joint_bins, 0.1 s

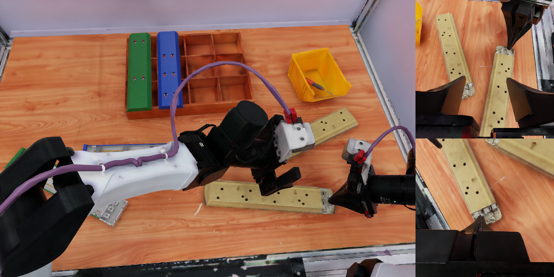R joints -31 86 41 -60 -48 -93, 195 -301 48, 24 73 -65, 86 -47 -21, 0. L joints -56 115 75 12 24 12, 251 -184 108, 11 -90 -43, -99 -13 2, 82. Camera 7 -1 697, 46 -2 -89, -1 -100 2

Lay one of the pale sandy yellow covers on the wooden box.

128 128 128 128 128 128 0 125 131 129 129 130 129 239
